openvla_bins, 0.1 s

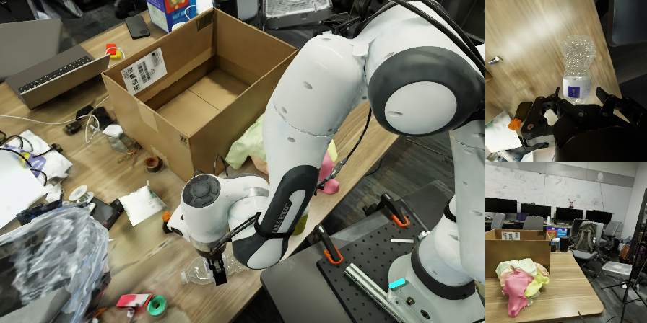R -72 256 930, 1 60 80, 32 76 -57, 84. Camera 952, 0 -59 -81

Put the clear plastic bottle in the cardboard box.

128 129 130 128 128 128 255
